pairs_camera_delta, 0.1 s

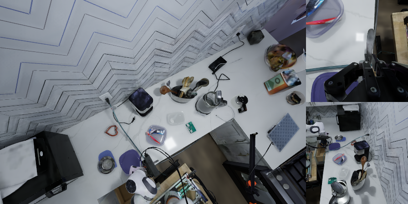R -14 480 1148, 32 4 95, 53 82 -22, 12. Camera 1348, 0 -30 -95

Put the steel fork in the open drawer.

position x=-23 y=+32 z=-12 rotation rx=+0.8 ry=-1.5 rz=+1.6 grip=-12
